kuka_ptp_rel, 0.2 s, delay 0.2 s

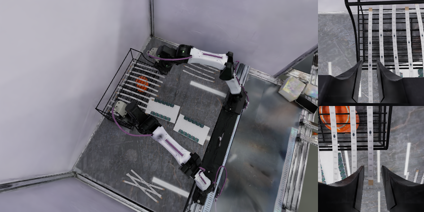R joints 12 125 126 -59 6 10, 508 -214 188, 54 0 -84, 0 -100 0, 34. L joints -19 126 126 -42 -15 -11, 558 154 215, 75 0 -66, -1 -100 -2, 27. Camera 305 291 1142, 12 -28 -95, -91 -42 1

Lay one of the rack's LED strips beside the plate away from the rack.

R: GRIP(33.0)
L: PTP_REL {A1 0.04, A2 0.64, A3 0.92, A4 -0.29, A5 0.04, A6 0.06}
L: GRIP(26.8)
